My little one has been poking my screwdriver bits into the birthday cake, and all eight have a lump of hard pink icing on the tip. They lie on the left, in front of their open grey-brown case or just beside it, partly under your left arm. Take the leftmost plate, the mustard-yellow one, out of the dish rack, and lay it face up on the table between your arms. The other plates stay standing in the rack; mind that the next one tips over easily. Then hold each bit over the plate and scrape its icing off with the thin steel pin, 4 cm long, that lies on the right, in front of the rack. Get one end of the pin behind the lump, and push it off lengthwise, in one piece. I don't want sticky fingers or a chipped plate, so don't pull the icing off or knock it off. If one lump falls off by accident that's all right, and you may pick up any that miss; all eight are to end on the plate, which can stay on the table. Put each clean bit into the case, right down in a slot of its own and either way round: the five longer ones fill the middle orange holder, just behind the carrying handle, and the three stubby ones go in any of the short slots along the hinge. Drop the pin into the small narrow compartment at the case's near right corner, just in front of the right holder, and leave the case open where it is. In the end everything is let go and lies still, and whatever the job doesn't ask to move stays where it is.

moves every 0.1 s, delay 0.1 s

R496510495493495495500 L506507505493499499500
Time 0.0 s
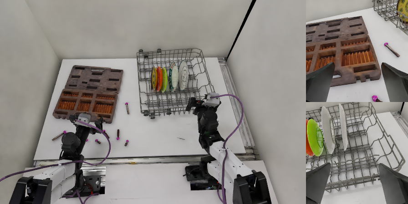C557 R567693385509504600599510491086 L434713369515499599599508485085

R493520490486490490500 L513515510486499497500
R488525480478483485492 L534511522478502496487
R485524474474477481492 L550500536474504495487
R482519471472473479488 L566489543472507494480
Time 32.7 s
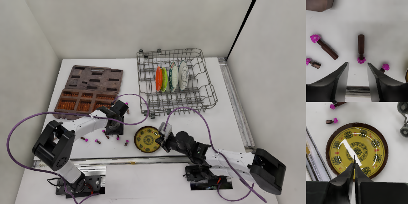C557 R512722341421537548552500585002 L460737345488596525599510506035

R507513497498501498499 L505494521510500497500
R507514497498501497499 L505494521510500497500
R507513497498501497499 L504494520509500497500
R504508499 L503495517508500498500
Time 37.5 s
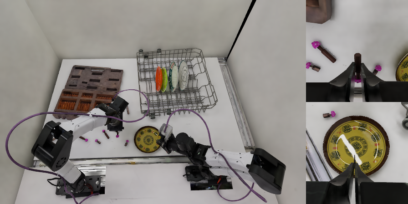C557 R514725340422539549553500585002 L466729351499595531600501501011

L581463494494538468490
R501499503500501500499 L584473495494539468490
R502498506500502500499 L585477498495538468490
R503496512500505501499 L578486500497529472490
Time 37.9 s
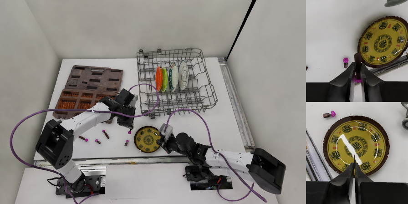C557 R514725340422539549553500585002 L483723351527594522594478475011

R504494517501506501499 L572492502499521476490
R505492520501508502499 L559501503501512484490
R504491521501508502499 L549507505503507490490
R498491514501504502499 L539506506503504493490
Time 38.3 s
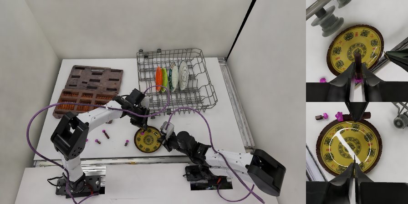C557 R516725344425539554559500581002 L501728350544589510584464459011

R493492508501501502499 L533503506503502493490
R490492505 L525497506502501493490
R489491504502499502499 L519492505502502494490
R491492504 L514489505502501495490
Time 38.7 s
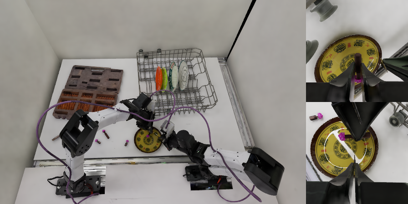C557 R516726345426540555560500580002 L505733349545589509583463458011

R493492504501500502499 L513488504501501495490
R495491505 L513487504501501495490
R496492505 L513487504502501495490
R496492505 L513487504502502495490
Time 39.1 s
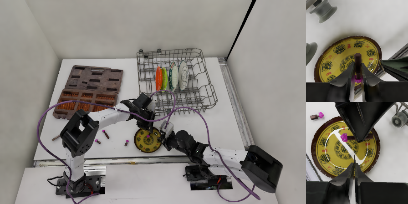C557 R515726345426540554559500581002 L505733349545589509583463458011

R496492505 L512487504502501495490
R496492505 L511488504501501495490
R496492505 L508492502500501496490
R496494504 L504495500499501497490
